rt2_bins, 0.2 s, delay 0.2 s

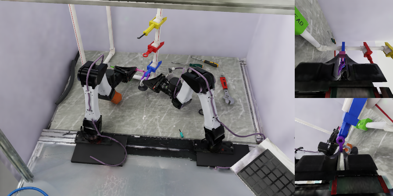R 323 68 134, 58 81 7, 39 -19 -90, 10. L 398 144 155, 89 -46 2, -2 -1 100, 19. Camera -740 -45 1165, 67 7 -74, 9 -100 -1

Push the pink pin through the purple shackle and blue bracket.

0 128 128 128 128 128 128 255 125 123 128 128 128 127 255
